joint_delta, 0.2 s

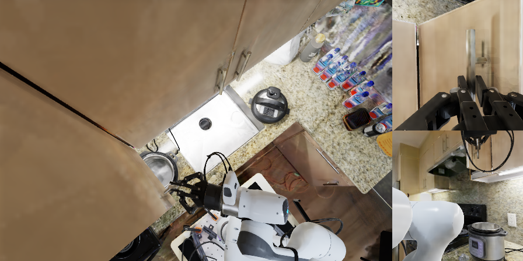R joints 41 -78 -23 -141 -4 138 -17, 346 46 856, 76 58 -29, -60 80 0, 13. Camera 300 -9 1690, 17 -14 -98, -64 -77 0

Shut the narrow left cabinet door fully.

R494499509489501509509487
